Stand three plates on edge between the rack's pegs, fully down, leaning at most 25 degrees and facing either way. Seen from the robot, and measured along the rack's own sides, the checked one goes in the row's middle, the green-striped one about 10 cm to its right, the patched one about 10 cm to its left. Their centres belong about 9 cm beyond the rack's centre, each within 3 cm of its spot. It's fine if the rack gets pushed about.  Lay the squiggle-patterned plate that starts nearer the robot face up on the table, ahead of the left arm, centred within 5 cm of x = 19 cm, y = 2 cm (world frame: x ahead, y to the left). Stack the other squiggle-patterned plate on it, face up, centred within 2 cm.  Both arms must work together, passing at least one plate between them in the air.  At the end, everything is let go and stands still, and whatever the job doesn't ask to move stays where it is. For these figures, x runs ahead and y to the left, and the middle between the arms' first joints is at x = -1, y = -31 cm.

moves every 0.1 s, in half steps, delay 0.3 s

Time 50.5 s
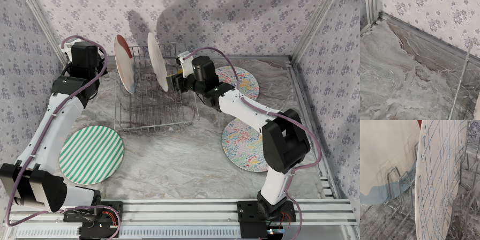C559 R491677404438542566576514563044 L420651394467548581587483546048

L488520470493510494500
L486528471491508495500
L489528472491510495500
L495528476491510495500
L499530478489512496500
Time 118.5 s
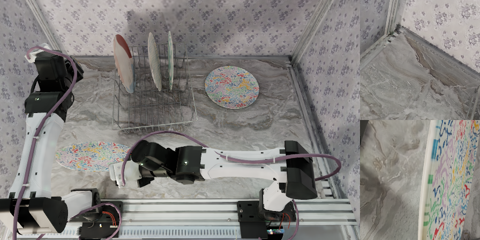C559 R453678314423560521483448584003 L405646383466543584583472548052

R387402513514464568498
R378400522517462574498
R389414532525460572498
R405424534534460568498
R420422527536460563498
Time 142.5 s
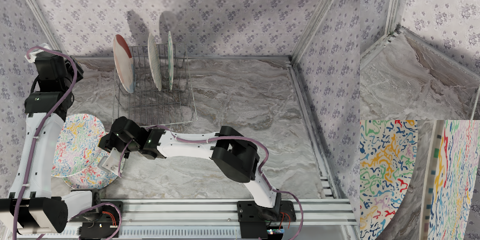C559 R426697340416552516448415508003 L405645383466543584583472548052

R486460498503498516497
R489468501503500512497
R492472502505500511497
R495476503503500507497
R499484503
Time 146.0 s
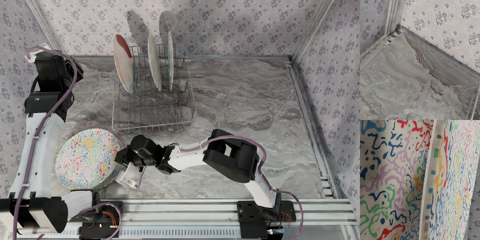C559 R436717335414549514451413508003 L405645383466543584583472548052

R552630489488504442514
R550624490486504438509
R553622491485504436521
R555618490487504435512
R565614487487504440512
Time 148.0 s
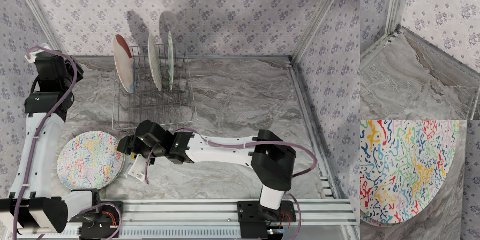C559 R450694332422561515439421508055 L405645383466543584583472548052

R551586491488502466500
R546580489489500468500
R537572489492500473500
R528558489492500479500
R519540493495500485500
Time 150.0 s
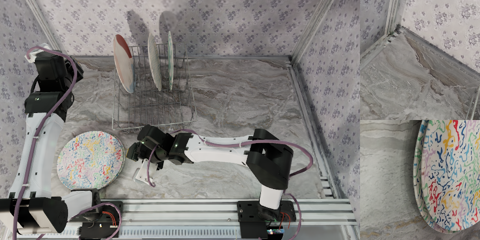C559 R457706331434575511426434513055 L405645383466543584583472548052

R497496499
hold
hold
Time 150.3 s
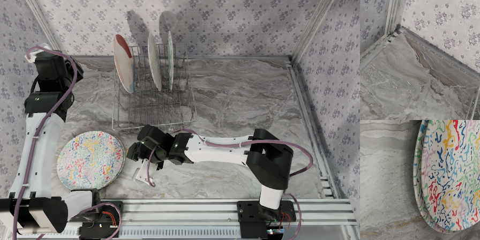C559 R457706331434575511426434513055 L405645383466543584583472548052

done
